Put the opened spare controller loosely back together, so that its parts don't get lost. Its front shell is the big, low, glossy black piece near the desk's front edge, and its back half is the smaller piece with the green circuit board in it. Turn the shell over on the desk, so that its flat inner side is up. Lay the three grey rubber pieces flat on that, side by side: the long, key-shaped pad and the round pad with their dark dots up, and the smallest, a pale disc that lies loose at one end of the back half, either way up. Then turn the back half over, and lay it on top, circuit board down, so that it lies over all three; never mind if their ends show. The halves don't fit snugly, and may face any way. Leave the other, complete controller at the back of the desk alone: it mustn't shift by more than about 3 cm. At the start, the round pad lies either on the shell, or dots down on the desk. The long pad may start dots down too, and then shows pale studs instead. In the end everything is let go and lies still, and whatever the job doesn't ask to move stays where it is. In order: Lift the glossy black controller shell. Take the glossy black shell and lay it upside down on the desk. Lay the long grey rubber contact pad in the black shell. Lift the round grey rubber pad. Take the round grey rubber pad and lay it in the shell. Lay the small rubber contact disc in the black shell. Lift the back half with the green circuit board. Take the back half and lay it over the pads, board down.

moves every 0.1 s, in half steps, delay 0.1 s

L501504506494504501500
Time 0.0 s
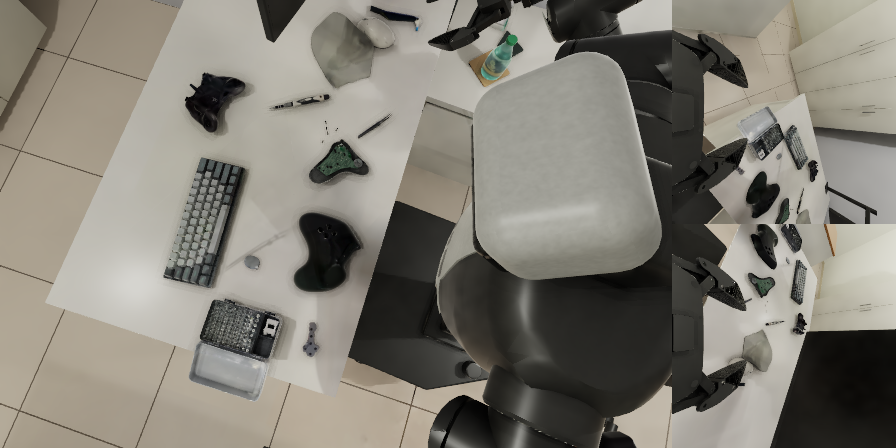C578 R547687393419559501500498600093e636670320 L465691184440560553568502574092e581670176

L505506513486510503500
L512516535472524506500
L515524549459534508500e532448449
L523534572452542508500e527434431
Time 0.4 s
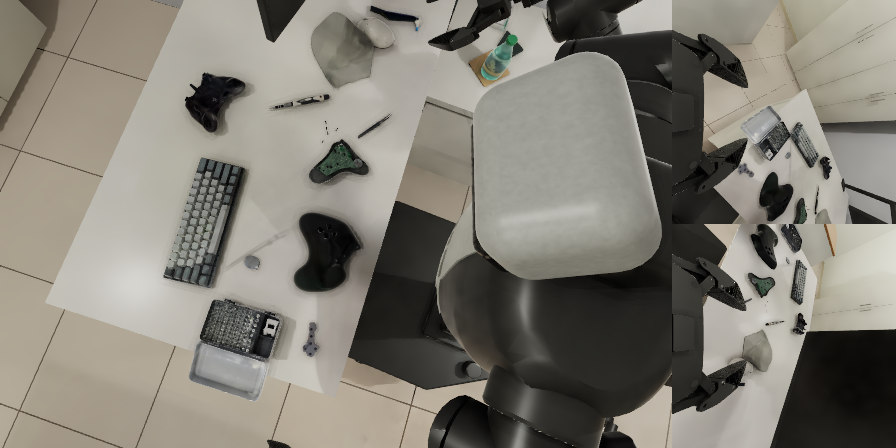C578 R547687393419559501500498600093e636670320 L465693189443567549576520562092e583665172

L532542585448548505500
L538548605452552503500
L538550613454554502500
L543554622457556500493
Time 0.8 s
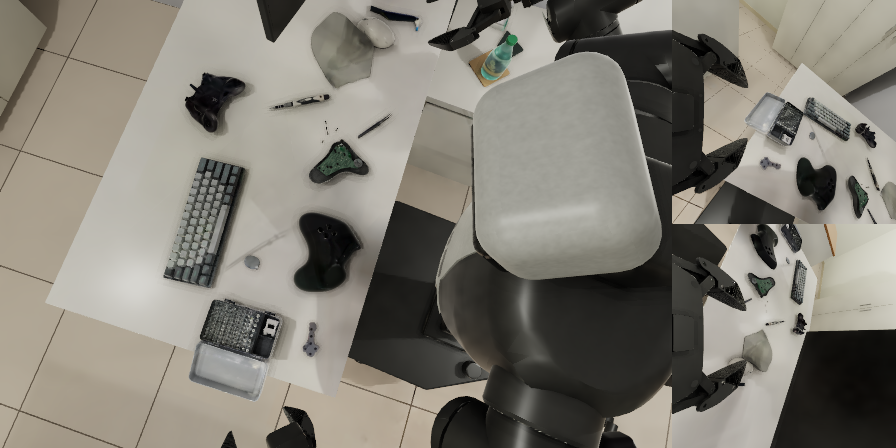C578 R547687393419559501500498600093e636670320 L470702206455581537589540521092e578655158

L545556626458558498493
L546558629461560496492
L546554632463564495495
L544556621464564492500
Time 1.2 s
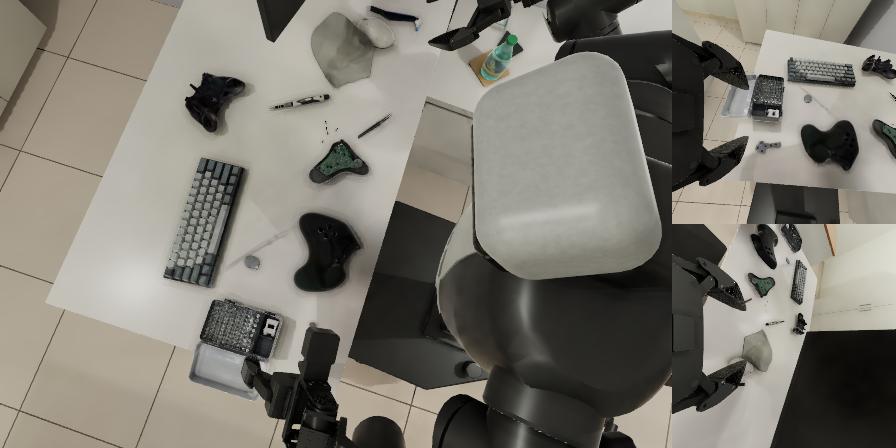C578 R547687393419559501500498600093e636670320 L478712230469591527589538474084e550654150

L540558617461566491500e363570582
L534556615463570490500e395576601
L528548612471566488500
L517538591474562489500
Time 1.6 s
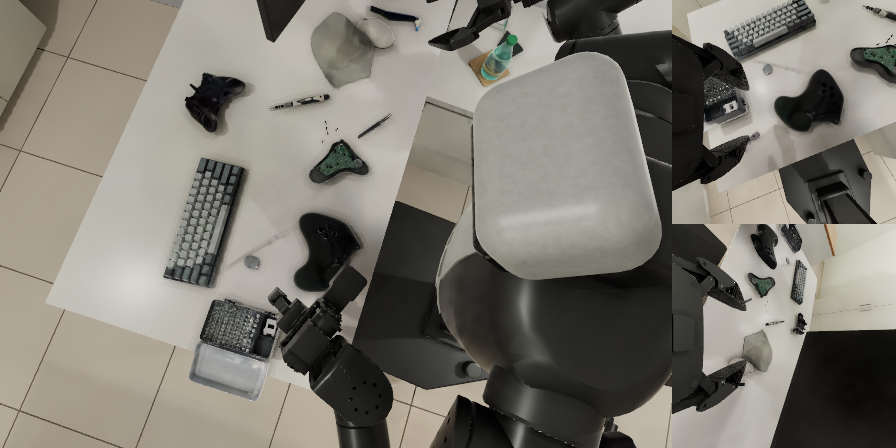C578 R547687393419559501500498600093e636670320 L486724251487598513567519428084e525663164

L515534578477562487500
L510530556483550489500
L503528539486538491500
L502524521492522493500e456488528
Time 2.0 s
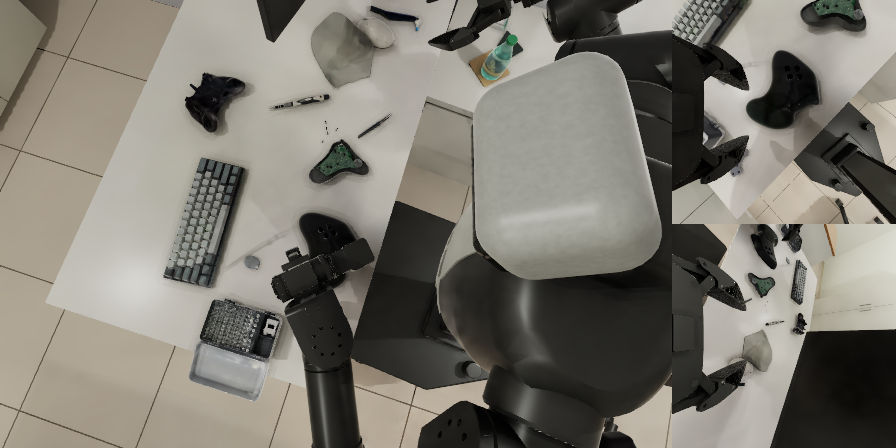C578 R547687393419559501500498600093e636670320 L489730264498600502536503407084e514668178

L498516510496508497500e466482509
L496510497
L499504498
hold
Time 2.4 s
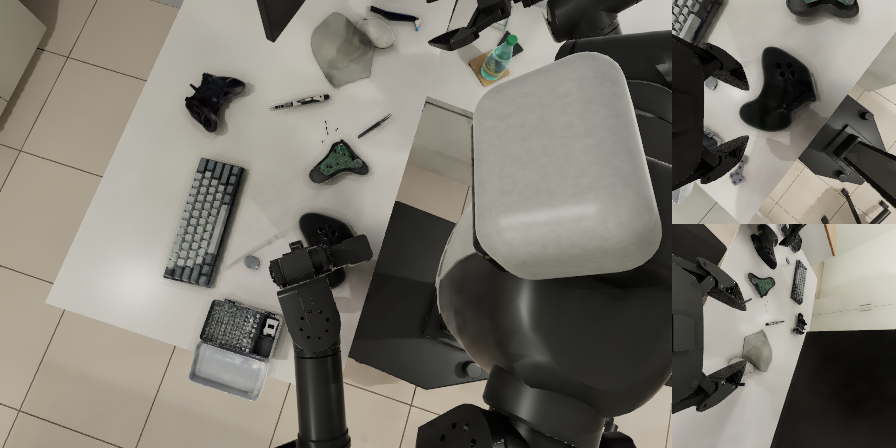C578 R547687393419559501500498600093e636670320 L489732265499600501532501405084e509666181

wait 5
L500510500
L499518498
L501528497500498500500
L502538499
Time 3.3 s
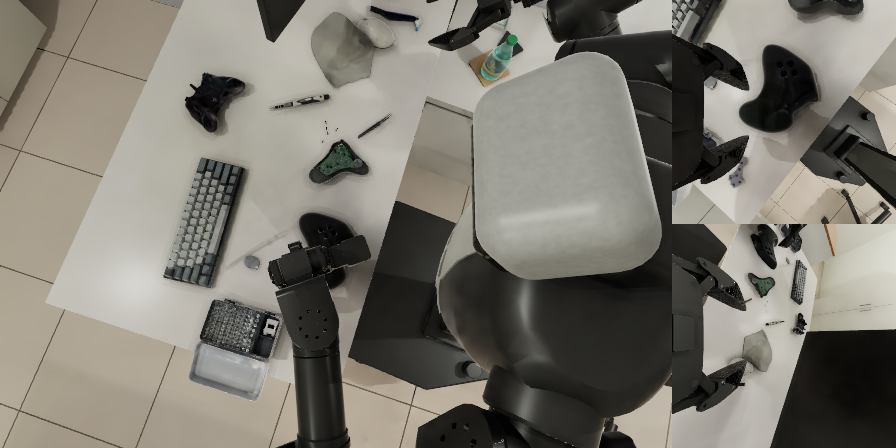C578 R547687393419559501500498600093e636670320 L488735265499600501533501406084e509666181

L504532498e491494500
L503522501e487490500
L497508499
hold
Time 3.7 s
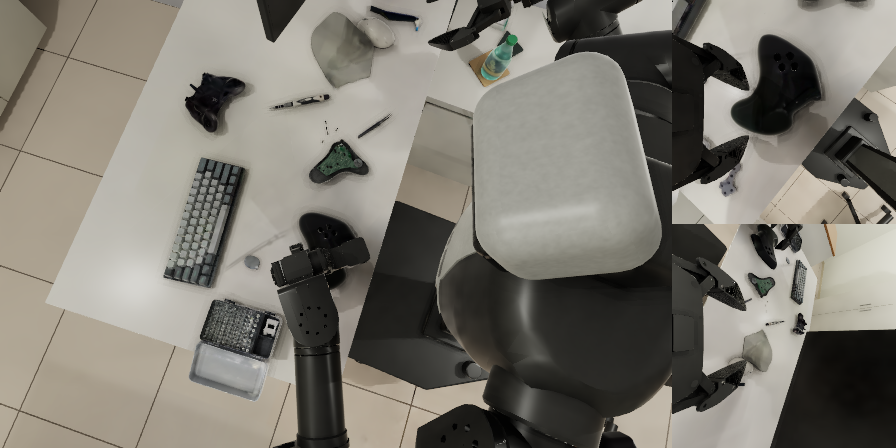C578 R547687393419559501500498600093e636670320 L489740265499600501533501406084e509666181

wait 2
L500502500
L501504502
L502506499
L500508500
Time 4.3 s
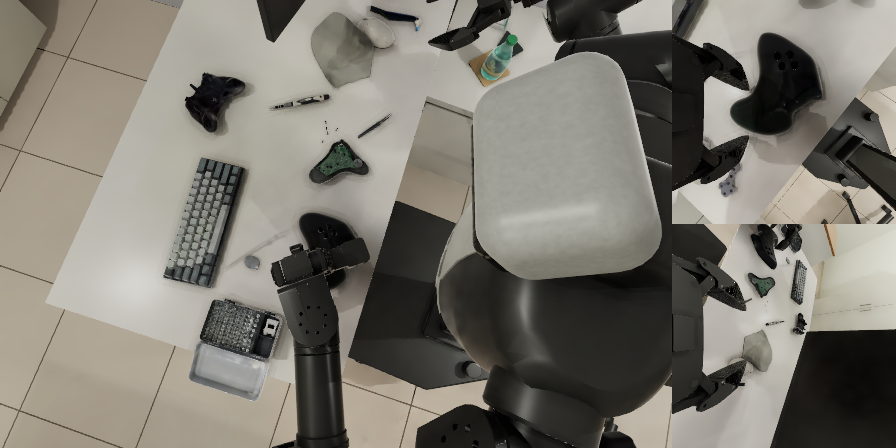C578 R547687393419559501500498600093e636670320 L488741265499600501534501406084e508666181

L500508500
L503508501e489492501
L504508503e487490500
L499506498
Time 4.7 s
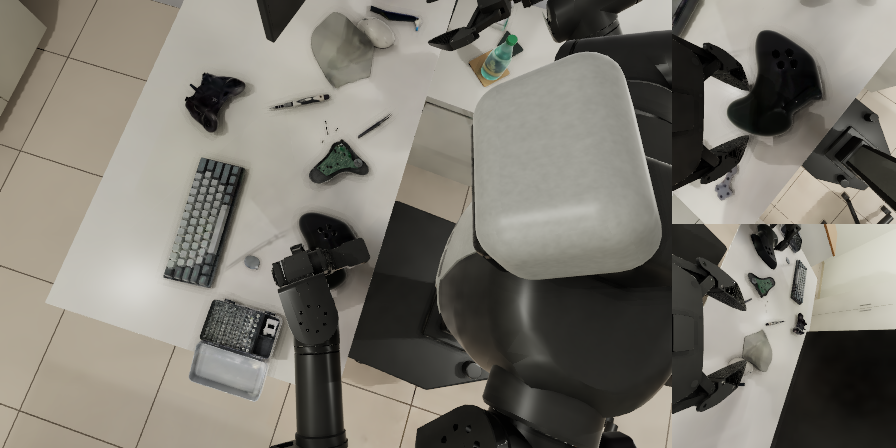C578 R547687393419559501500498600093e636670320 L489742265499600501534501406084e507665181

L500500500
hold
hold
hold
L500494500500500500460
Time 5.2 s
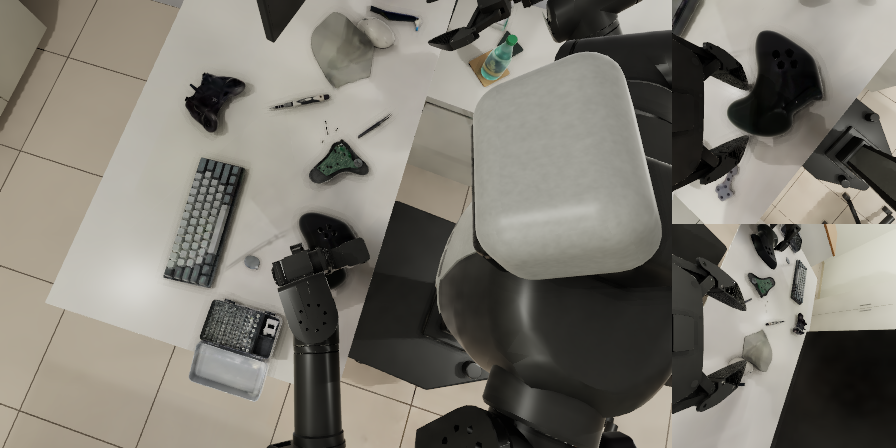C578 R547687393419559501500498600093e636670320 L489742265499600501533501406085e507664181

L500488500500500500460
L500490500500500500460
Re522484507 L504494498500500500460
R492500493494496501500e522480520 L502490499500500500460
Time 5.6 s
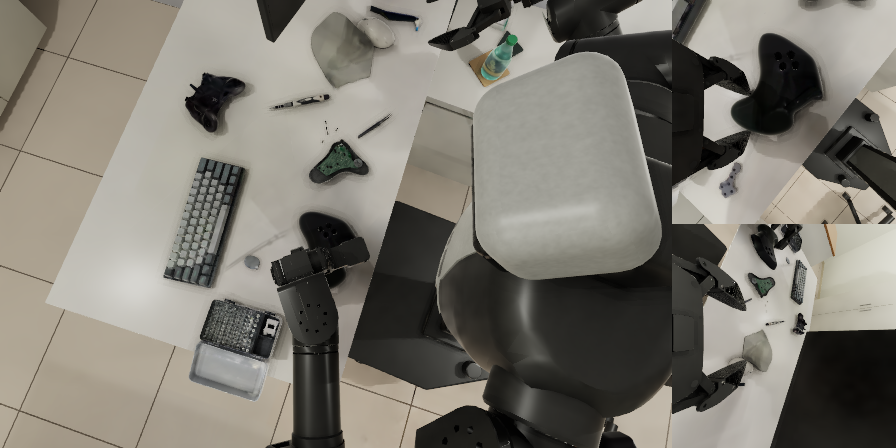C578 R546687393419558501500498600093e637669322 L488740265499600501534501406067e506664181

R489506483487492500500 L502488499500500500460e486486496
R460506460472484503500 L500476500e482482496
R438504443462478505500 L498464501
R418502431461474503500 L492454511505506504490
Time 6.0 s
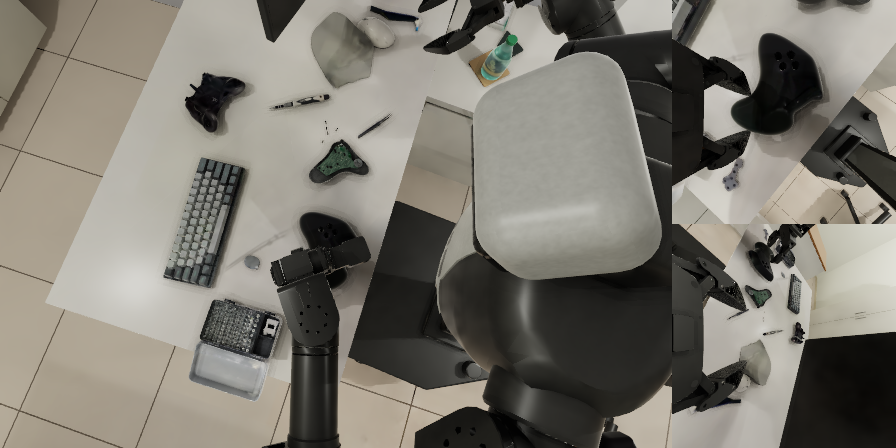C578 R540688385419556482489517598093e636668330 L489736264499600500534500406067e504661180

R410504421461474503500e460506574 L485448519509510509490
R407504416462474502471 L465438537514516518490
R410508417463478499471 L452436551517522523490
R407506416465478498472 L441436563518524525490e467472511
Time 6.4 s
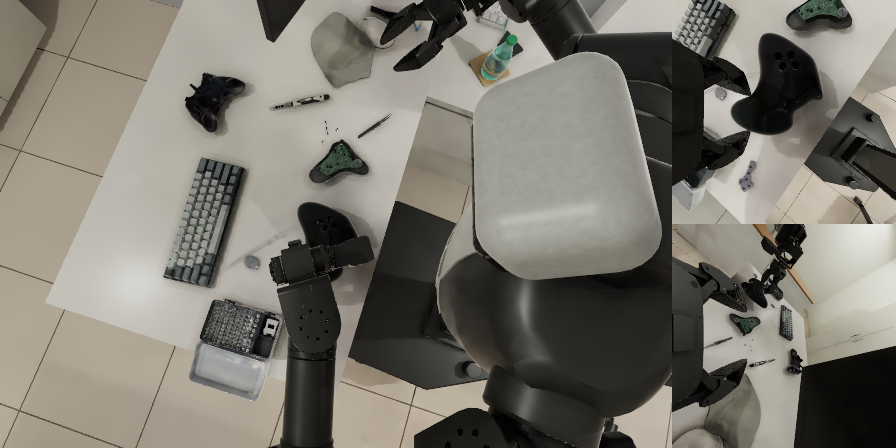C578 R522689369425547453473543586073e626670343 L483725271490599509522511403067e500658180

R407506416464476497486 L436438566516522526490e466474518
R407504416463474495495 L434440567514522526490
R409504415462474493500 L434444572514520526490
R413504417460472492500 L434442572514520526490
